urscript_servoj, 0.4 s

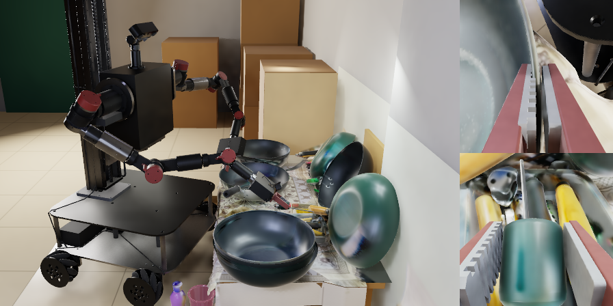R joints 142 -110 -112 -40 -22 45 24, 645 -42 113, 81 8 -58, 19 -97 14, 31. L joints 16 18 30 -105 47 -33 -58, 271 300 80, 1 -68 -73, -91 29 -28, 3. Camera 978 -1620 909, -32 88 -34, 94 34 0
servoj([2.4775, -1.9230, -1.9461, -0.7021, -0.3813, 0.7915, 0.4217]) # right
rq_move(142) # right
servoj([0.2842, 0.3191, 0.5234, -1.8368, 0.8203, -0.5734, -1.0188]) # left
rq_move(244) # left

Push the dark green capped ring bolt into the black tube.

servoj([2.4632, -1.9200, -1.9503, -0.7563, -0.3914, 0.8086, 0.4149]) # right
rq_move(255) # right
servoj([0.2818, 0.3134, 0.5219, -1.8371, 0.8197, -0.5749, -1.0206]) # left
rq_move(255) # left
